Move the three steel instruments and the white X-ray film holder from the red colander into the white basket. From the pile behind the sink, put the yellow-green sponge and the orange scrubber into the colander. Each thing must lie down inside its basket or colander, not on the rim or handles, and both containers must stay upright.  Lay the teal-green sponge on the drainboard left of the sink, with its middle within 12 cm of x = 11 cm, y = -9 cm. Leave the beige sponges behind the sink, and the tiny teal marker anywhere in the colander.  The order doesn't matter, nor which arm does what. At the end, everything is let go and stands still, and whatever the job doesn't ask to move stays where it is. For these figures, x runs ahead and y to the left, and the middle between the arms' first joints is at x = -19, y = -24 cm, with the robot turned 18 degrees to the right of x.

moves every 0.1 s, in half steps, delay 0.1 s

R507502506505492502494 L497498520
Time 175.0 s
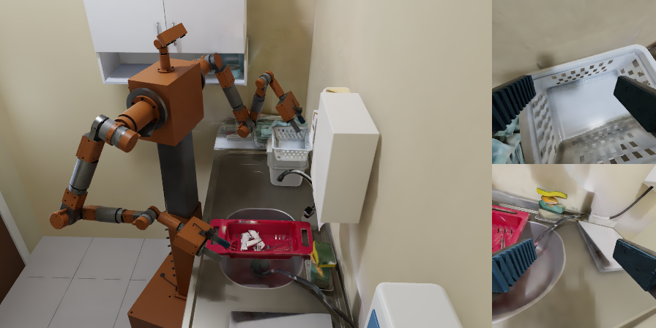C534 R482753483588533466477469408088e339737516 L570725662555581481466501406088e507738695

R515502518510486505494 L490494536
R529504528516472509484 L488490555
R542506540524462514486 L486490567
R554512542522460524481 L488490571
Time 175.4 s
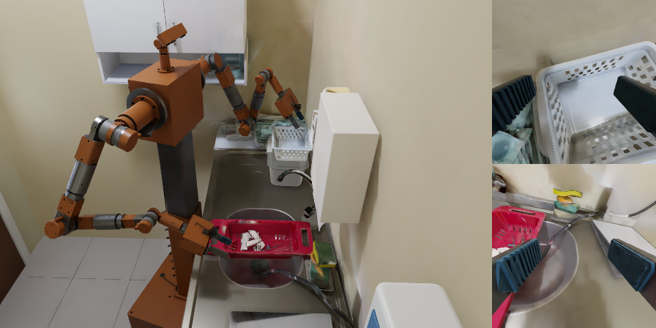C534 R488755490589544489497481402072e347735495 L568724674555581480466500406088e507737701

R564518553522460530485 L488490571
R575524560513470540486 L486490571e495498521
R581530564507478547490 L486490571e495498517
R586528573500486547493 L489492551
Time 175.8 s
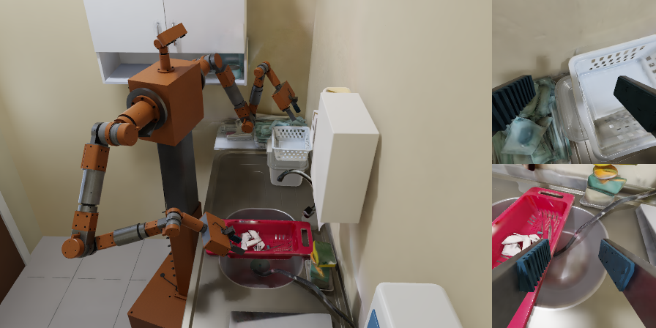C534 R501764502569571515525496403051e378736475 L566722690554582480466500406088e507736708

R585532569493492550500 L492496537
R585532573490496548500 L495498515
R582536572486498550500 L496500501
R579550571489498545500 L497502497
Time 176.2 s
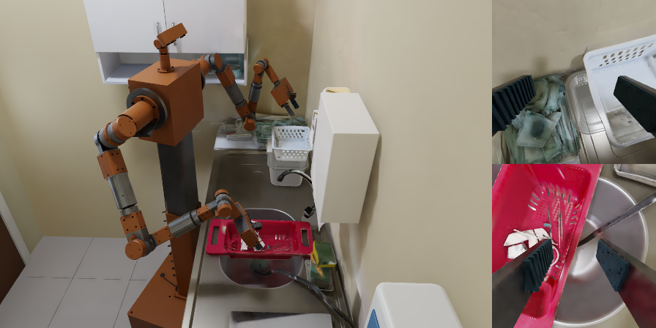C534 R514773514539592511528500404049e418739482 L566720695555581481467500406088e507736711

R580564566489498540500 L494502496e502502478
R560568548493498526500 L494502496e504502475
R545566535498498511500 L498500494
R527552520
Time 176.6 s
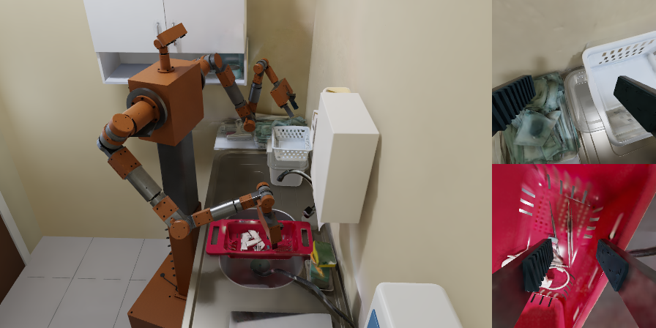C534 R529786525515599504528500404048e446732496 L565721695554582481466500406088e506736709

R515536512
R507518508
R502504506 Le503500486
R501500504 Le501500487
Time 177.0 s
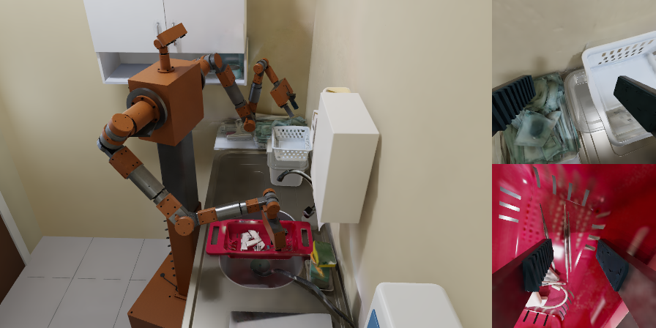C534 R532793525513599504528500404048e448731500 L565721695554582481466501406088e507736709

R501500504
R501502504
R501502504
hold
R504514511502500499485
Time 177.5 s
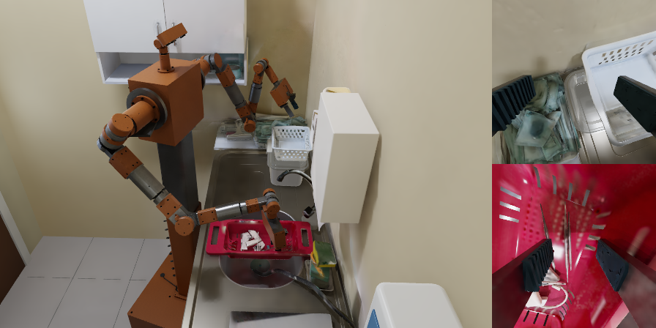C534 R532793525513599504528500404048e448731500 L565721695555582481466501406088e507736708

R509528518502500499485
R506534517500498500485
R506538515500498500490
R503534509500500500495
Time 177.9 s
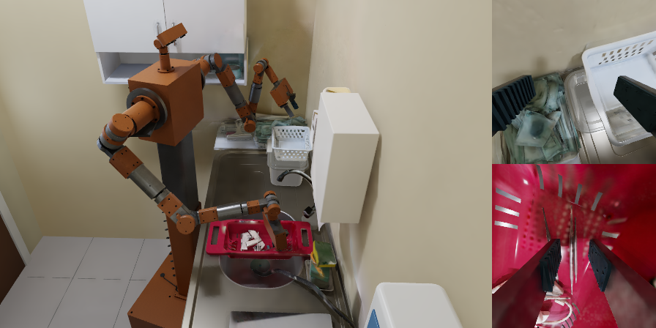C534 R534799528514599505529501404029e449732502 L565721695555582481466501406088e507736707

R501526502
R500518500
R498514501
R500508500500500500473
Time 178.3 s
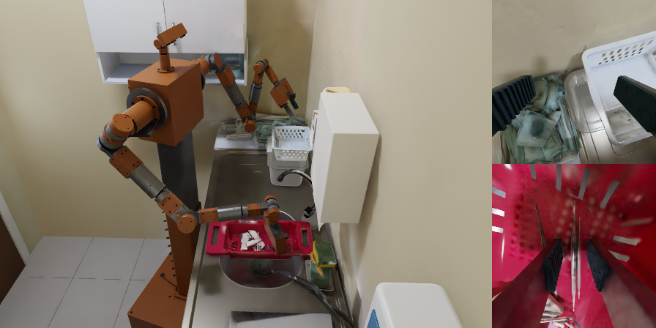C534 R534804529514599505529501404027e449733504 L565721695555582481466501406088e507736707

R500504500500500500473
R498502501500500500483
R498500501500500500490
R500500500500500500490
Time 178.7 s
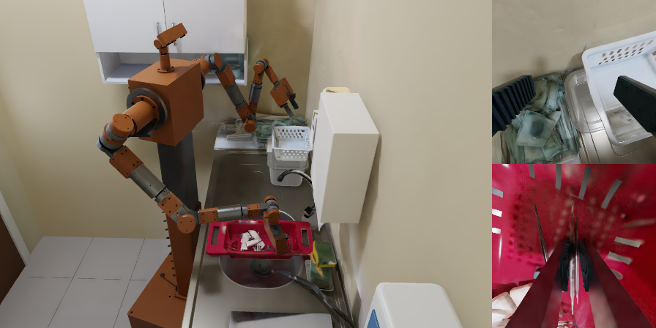C534 R534804529514599505529500404010e448733505 L565721695555582481466501406088e507736707

R500502500500500500490
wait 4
R504492500
R508482504
R503464503501500497490
R499452503502500493490
R486428503505500485490
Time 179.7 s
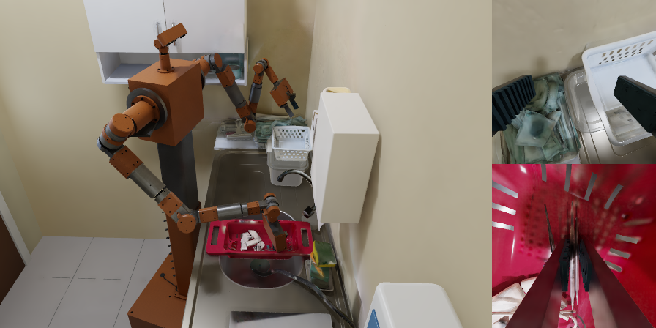C534 R534800531515599505530500405010e448733504 L565721695555582481466501406088e507736707

R471406498508500480490
R466396506507498478490
R465390519507496478490
R469394543506492483490
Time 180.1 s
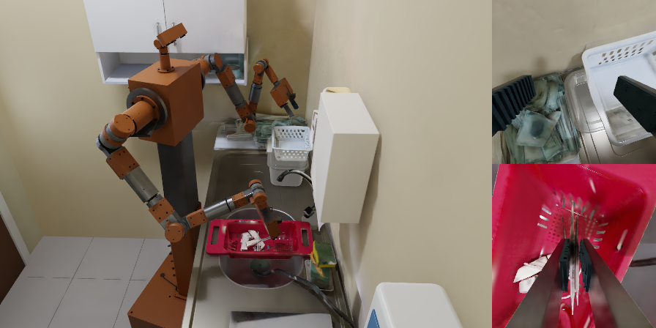C534 R529778531529595510531500405010e440736498 L565721695555582481466501406088e507736707

R473402561506488487490
R479406576508484488490
R479410582507482491490
R483412587507482491490
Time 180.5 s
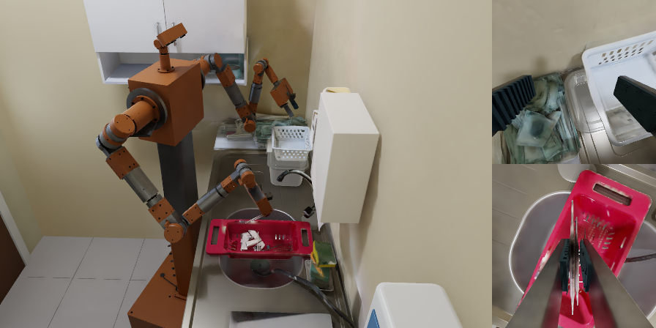C534 R522758545535592518540502409010e441736500 L565721695555582481466501406088e507736707

R490414593507484489490
R500420598507484489490
R508426604507480489490
R518436606507480491490
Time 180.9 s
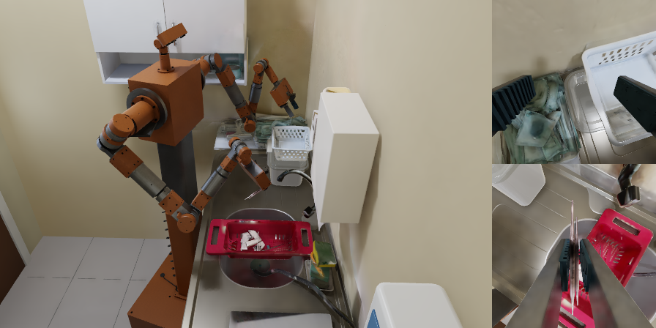C534 R520740566539588528552504415010e451732510 L565721695555582481466501406088e507736707

R526442610507482491490
R534452611507482491490
R541460611507482491490
R545464611507482491490
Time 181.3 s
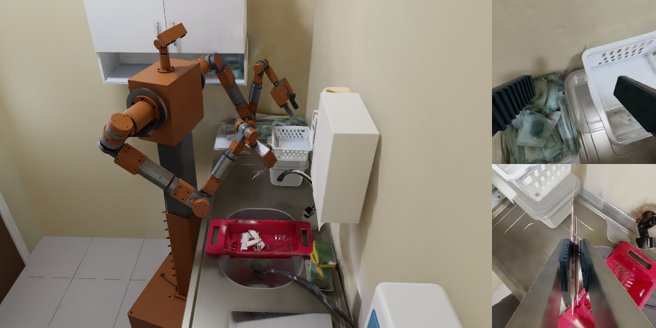C534 R527729590540583539564505423010e460725524 L565721695555582481466501406088e507736707

R547466611507482491490
R547468611505484492490
R547468611505484492490
R545466611505482492490e519454576
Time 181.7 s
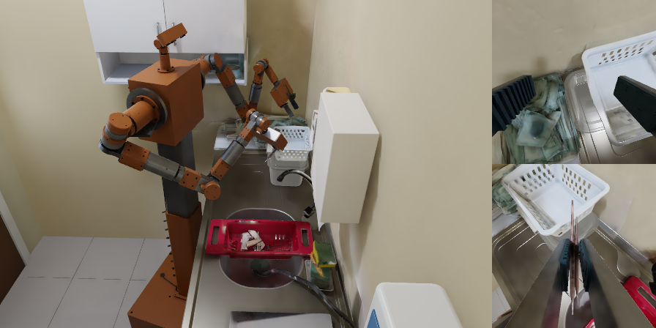C534 R538722614540578548573504432010e467717538 L565721695555582481466501406088e507736707

R545466611505482492490e518450577
R545472609508482493490
R543480606506484493490
R533522579502490495490
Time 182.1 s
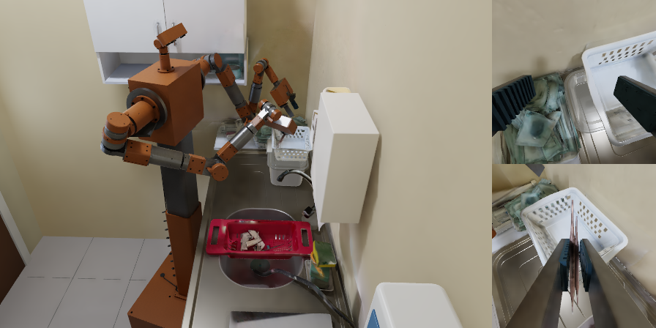C534 R549717637538573557582502442010e471707552 L565721695555582481466501406088e507736707

R521560558499492498490
R511580530
R504582511497498503490
R501548504
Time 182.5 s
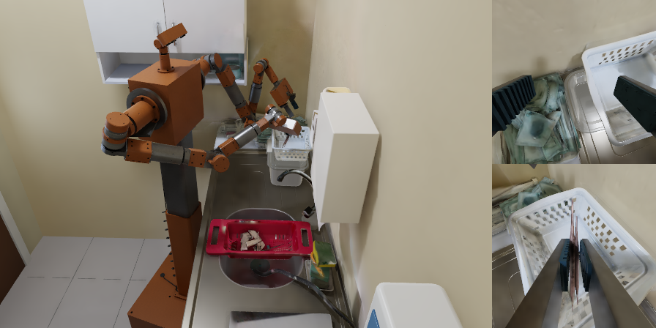C534 R554728648537572558585500447010e470703559 L565721695555582481466501406088e507736707

R499510503e493504511
Re495504508
hold
hold
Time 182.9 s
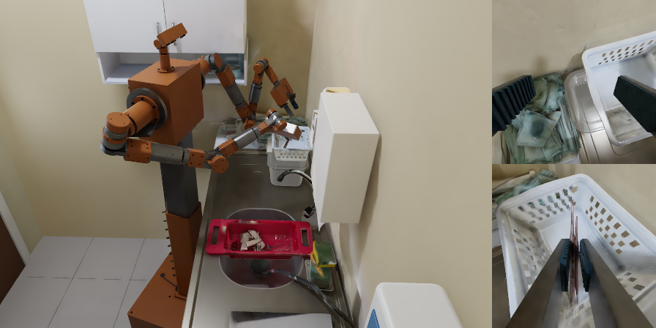C534 R554732648536573558585501447010e469704560 L565721695555582481466501406088e507736707

hold
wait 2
R505506496501508502520
R510514492503516503520
R513524489507522506514
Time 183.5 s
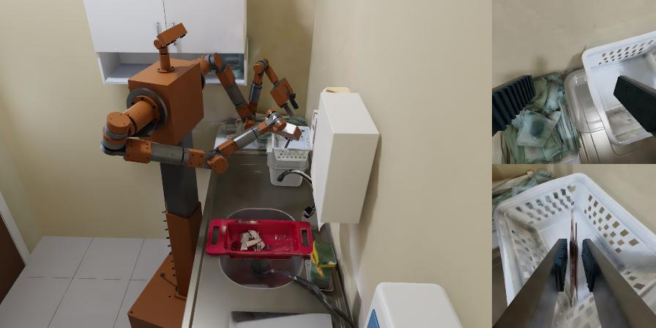C534 R555733648537573557583502444022e468705560 L565721695555582481466501406088e507736707

R516530486507528508500
R515526488507524506500
R511522490506518504500
R508516493504512505500
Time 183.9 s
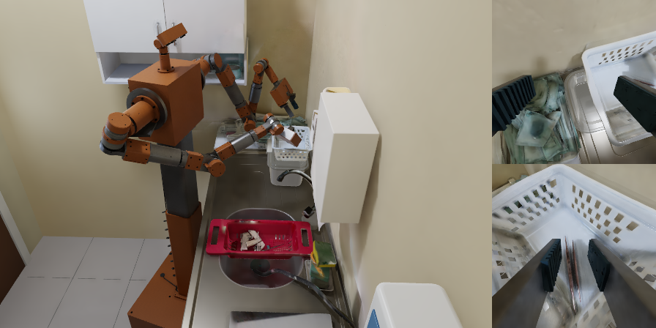C534 R558738646544572554571509430029e466709561 L565721695555582481466501406088e507736707

R507512495503510503500
R505508496503508501500
R501506497501506502500
hold
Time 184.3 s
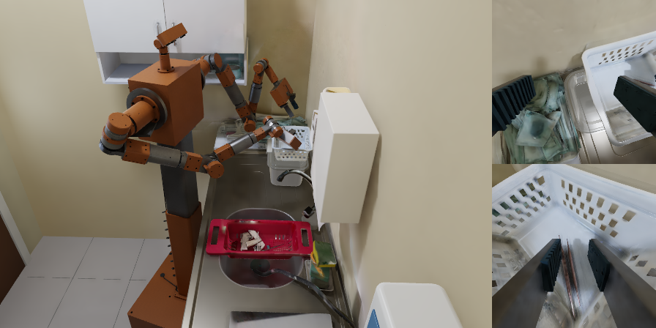C534 R559740645547572552565511425029e464710561 L565721695555582481466501406088e507736707

hold
hold
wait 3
R499480498
R499460496502500499500
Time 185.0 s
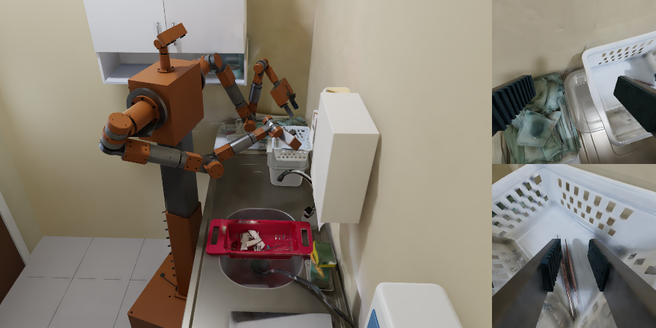C534 R559740644547572551565512424029e465710561 L565721695555582481466501406088e507736707

R496424495503500497500
R495396491505500496500
R487396475
R476406458500502500500
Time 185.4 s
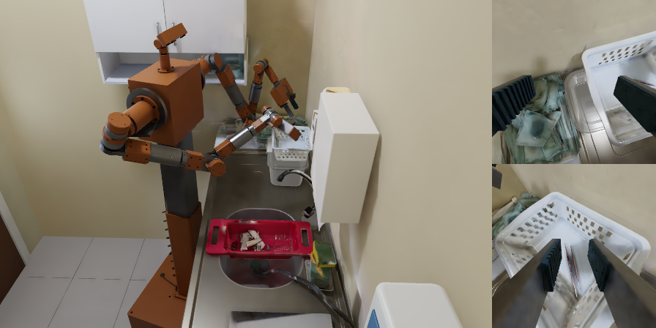C534 R557724642548570553565512425029e467708560 L565721695555582481466501406088e507736707

R460450427496506506506
R446488400491506510506
R445508390489506510506
R442516389489508510500
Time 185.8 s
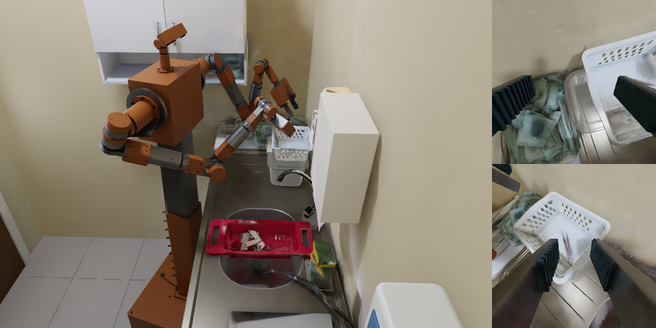C534 R547714625546575547562511422036e468710552 L565721695555582481466501406088e507736707

R441522387490508512506
R442524389490506512505
R447532390490508512505
R449542391490508512500
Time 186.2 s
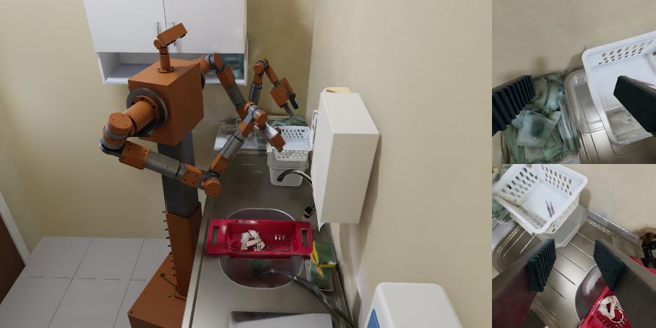C534 R534719601540583538557510418044e466717540 L565721695555582481466501406088e507736707

R450554393488508513500
R455562395488508513500e463542452
R459572400488506513500e457544452
R461578406490508512500
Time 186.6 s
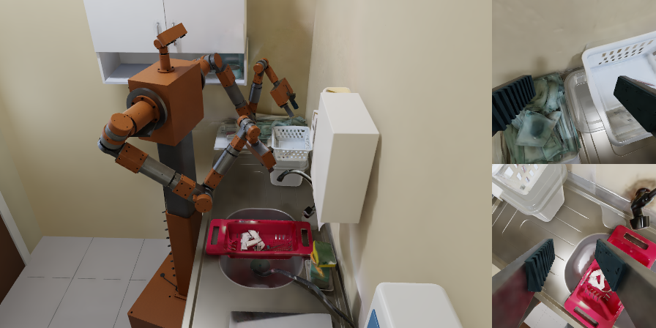C534 R523731578533590529551509414045e460726528 L565721695555582481466501406088e507736707

R467582405490508512500
R471588404488506515500
R488594409487508516500
R502598414488508513500
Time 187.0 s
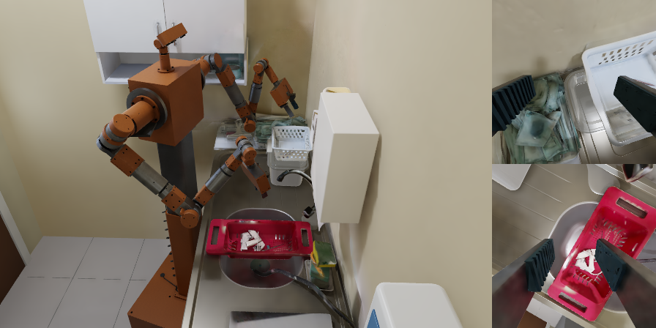C534 R517749557526595519545506411045e450733516 L565721695555582481466501406088e507736707

R522600421488506513500
R537600427488508515500
R542602446490506512500
R545606460491504510500
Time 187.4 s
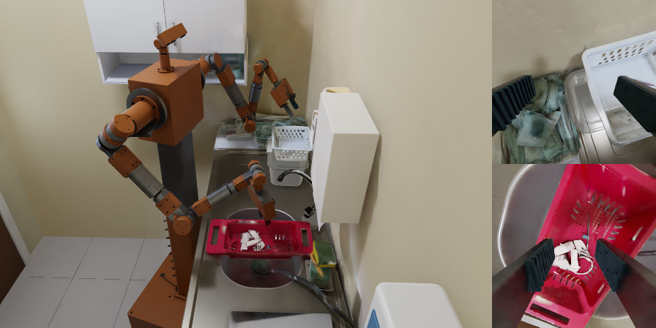C534 R524775540515598509540502408045e446735510 L565721695555582481466501406088e507736707

R537594480496502508500
R529580498498502505500
R520558503
R511536507
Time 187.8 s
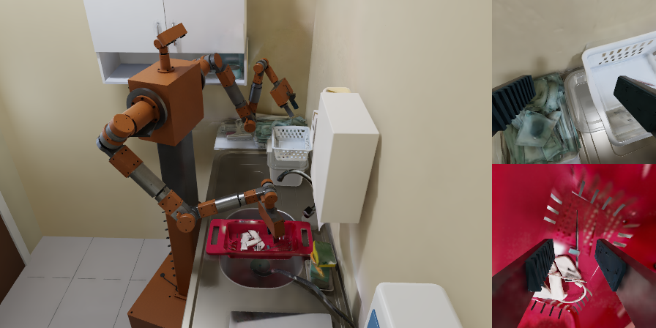C534 R531793538511599506538501407045e448734511 L565721695555582481466501406088e507736707

R506516504
hold
hold
hold
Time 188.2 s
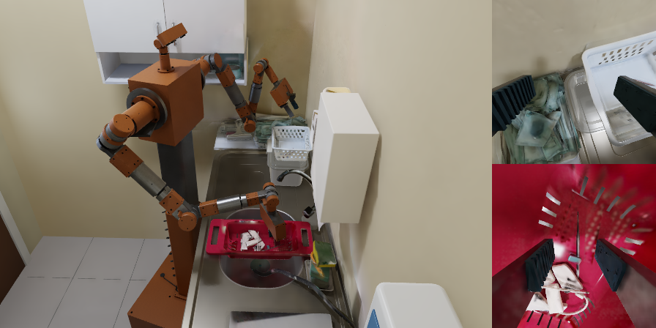C534 R531795538511599506538501407045e449734512 L565721695555582481466501406088e507736707

hold
R500514496499498498483
R501526491501498497483
R499530492500500500483
R500532494500500500490
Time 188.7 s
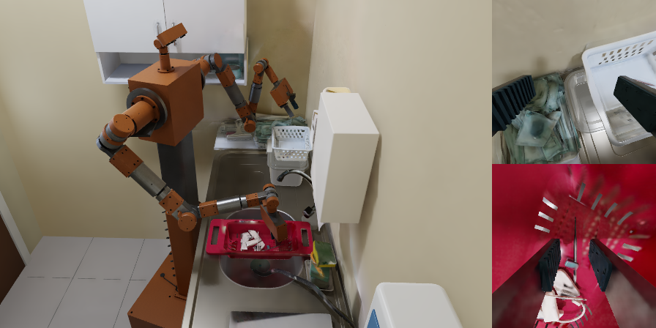C534 R533797537514599506539500408029e448734512 L565721695555582481466501406088e507736707

R500528500500500500495
R498524501
R500516500
R500512500
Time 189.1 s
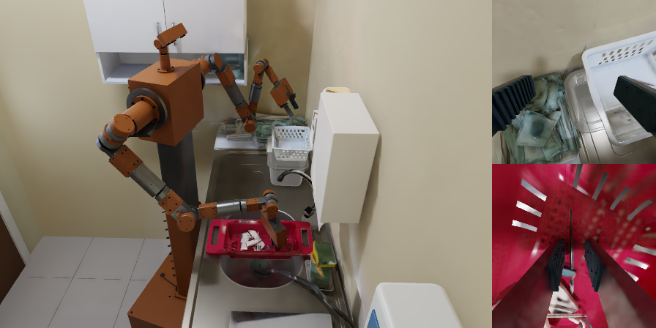C534 R533802536513599506538500408022e447735512 L565721695555582481466501406088e507736707

R500506500500500500478
R498502501500500500478
R500500500500500500488
hold
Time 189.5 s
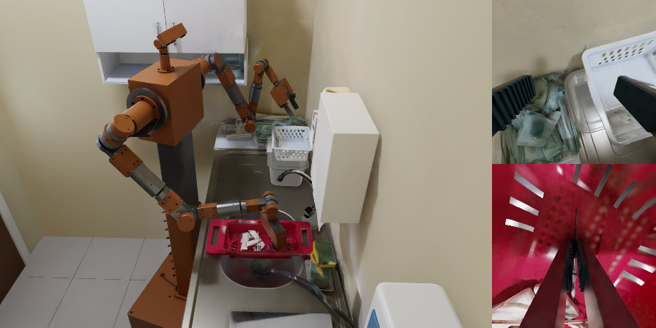C534 R533803536513599506538500408004e447735513 L565721695555582481466501406088e507736707

hold
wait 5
R505492502
R510484505
R509464507
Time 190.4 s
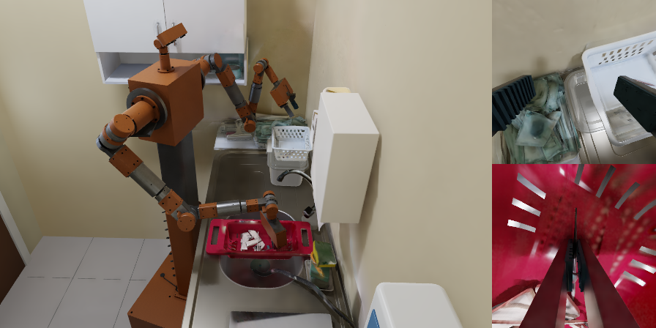C534 R533803537513599506539501408004e448735513 L565721695555582481466501406088e507736707

R507448506
R494418507
R480394509501500497496
R477388525507502485496
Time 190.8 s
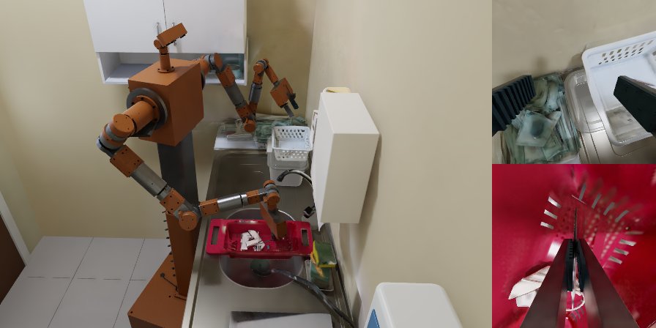C534 R531789539512599506540500408004e449734512 L565721695555582481466501406088e507736707

R474386539512506474496
R469392554518508468496
R468398563520508463496
R470398569520506463496
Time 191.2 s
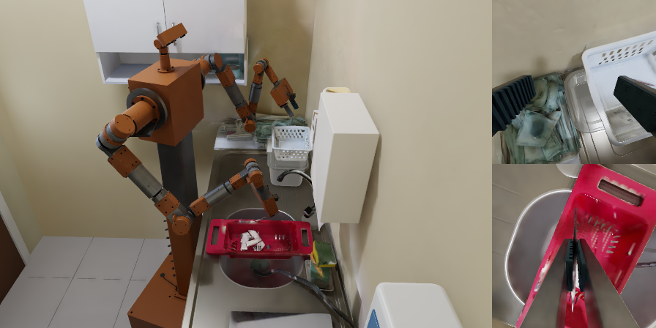C534 R526760550537591516535502406004e442739514 L565721695555582481466501406088e507736707

R471400572522506462496
R482404583519502465496e467522555
R489410591517496470496e484512561
R504420603516490475496
